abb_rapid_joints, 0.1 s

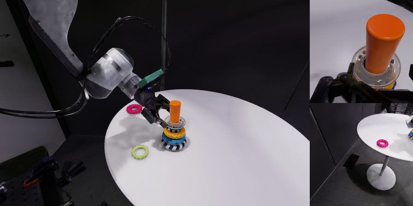R joints 2 21 -1 -125 -83 129 -42, 593 -150 116, 28 -77 -57, -94 -34 1, 88. Camera 252 -417 428, 60 64 -48, 72 -69 -2
MoveAbsJ [1.7,21.3,-1.4,-124.5,-82.6,129.2,-41.9], vmax, fine, tool0;
g_MoveTo 88.4;

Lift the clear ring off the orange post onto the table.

MoveAbsJ [0.7,23.8,-2.0,-121.8,-82.9,130.7,-42.5], vmax, fine, tool0;
g_MoveTo 88.0;
